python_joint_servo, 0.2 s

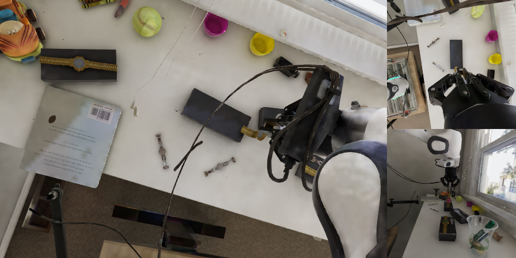R joints 0 -17 -5 -129 20 116 93, 488 27 154, 9 32 -94, 96 -26 1, 16. Camera 388 282 709, 11 -19 -98, 19 -96 21
arm.servo_j([-0.004, -0.295, -0.083, -2.255, 0.341, 2.032, 1.620])
arm.gripper.move(0.016)

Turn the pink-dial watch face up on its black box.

arm.servo_j([-0.012, -0.328, -0.118, -2.269, 0.364, 1.991, 1.562])
arm.gripper.move(0.000)
